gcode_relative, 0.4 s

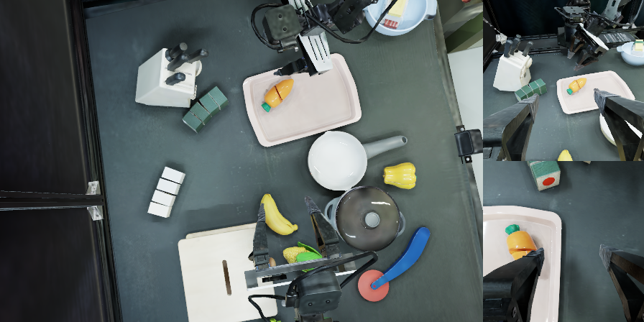R 53 -218 73, 61 7 -79, 19 -98 6, 60. L 90 63 211, 0 -98 -19, -100 1 -3, 60. Camera 152 42 776, -2 -10 -99, -99 15 0

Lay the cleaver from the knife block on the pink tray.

T1 G91 G1 X-2.2 Y-6.6 Z3.7
T2 G91 G1 X15.4 Y-17.8 Z-2.2 A0.6 B-3.0 C-1.0 S59.8
